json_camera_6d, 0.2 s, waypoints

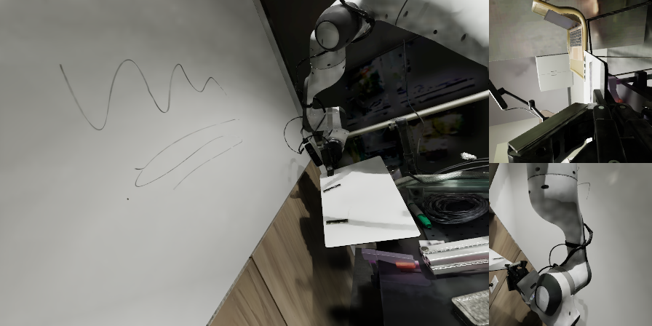R 311 40 711, -36 60 -71, 58 74 34, 4. Camera 462, -43 -88 -18
{"arm": {"position": [0.311, 0.040, 0.711], "rotation": [-0.735, 0.290, 0.613, 0.576, 0.744, 0.338], "gripper": 0.004}}

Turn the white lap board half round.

{"arm": {"position": [0.337, 0.079, 0.722], "rotation": [-0.740, 0.281, 0.612, 0.512, 0.824, 0.242], "gripper": 0.000}}
